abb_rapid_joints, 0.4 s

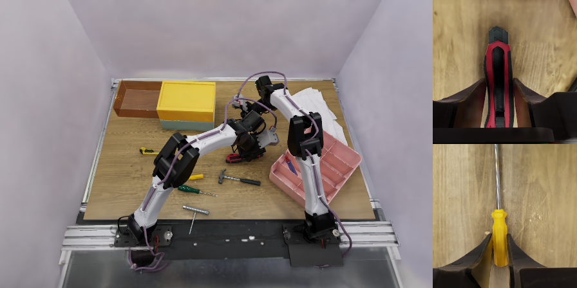R joints 15 145 125 -59 -42 -75, 483 -88 18, -3 68 -73, 100 5 1, 17. L joints -49 130 103 -37 16 27, 313 -103 29, 7 -50 -86, -99 -17 2, 33. Camera -165 43 961, 50 -1 -87, -1 -100 0
T_ROB_R: MoveAbsJ [14.6,145.3,125.3,-58.7,-41.6,-74.5], vmax, fine, tool0;
T_ROB_R: g_MoveTo 17.2;
T_ROB_L: MoveAbsJ [-49.4,130.3,103.0,-36.7,15.6,26.8], vmax, fine, tool0;
T_ROB_L: g_MoveTo 33.2;

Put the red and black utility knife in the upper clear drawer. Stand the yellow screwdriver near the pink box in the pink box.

T_ROB_R: MoveAbsJ [15.2,142.6,128.2,-64.4,-39.3,-73.4], vmax, fine, tool0;
T_ROB_R: g_MoveTo 0.0;
T_ROB_L: MoveAbsJ [-46.5,115.6,91.9,-31.2,13.0,24.8], vmax, fine, tool0;
T_ROB_L: g_MoveTo 0.0;
